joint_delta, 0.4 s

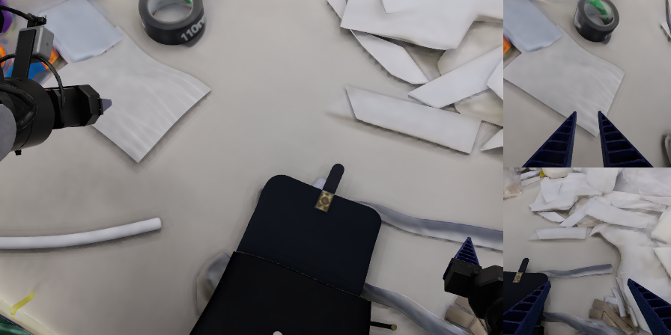R joints -10 -8 -6 -138 -15 88 -92, 432 -212 222, 78 14 -61, 17 -99 -2, 103. L joints -7 21 27 -110 34 77 78, 424 392 118, 66 -3 -75, 33 -89 32, 30. Camera 149 -8 879, 34 17 -92, 45 -89 0

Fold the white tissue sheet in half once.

L390493542688424571258499
